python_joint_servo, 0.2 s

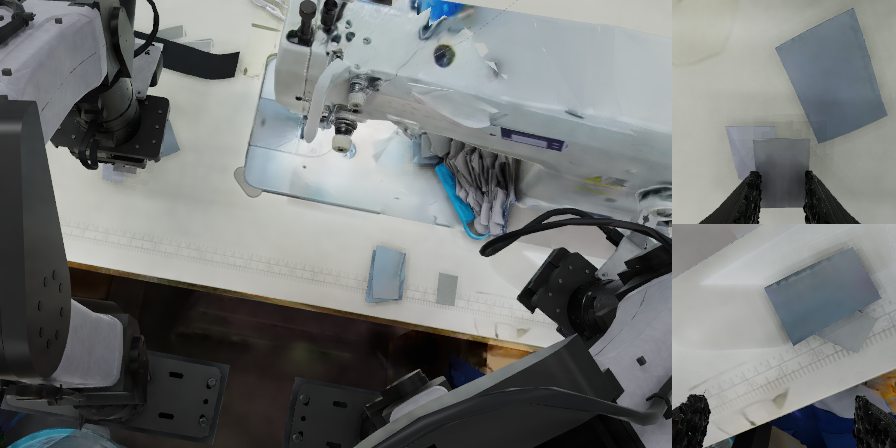R joints -51 75 41 -48 -7 -22, 155 -297 57, 18 -3 -98, -48 -87 -6, 71. L joints 11 90 49 -48 -2 6, 239 192 35, 0 4 -100, 7 -100 -4, 24. Camera -3 -2 708, 30 -7 -95, 17 -98 12
right.servo_j([-0.882, 1.308, 0.710, -0.837, -0.125, -0.378])
right.gripper.move(0.071)
left.servo_j([0.191, 1.573, 0.850, -0.841, -0.042, 0.111])
left.gripper.move(0.024)

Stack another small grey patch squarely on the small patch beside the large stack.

right.servo_j([-0.954, 1.355, 0.771, -0.800, -0.241, -0.690])
left.servo_j([0.194, 1.520, 0.891, -0.933, -0.039, 0.115])
left.gripper.move(0.022)
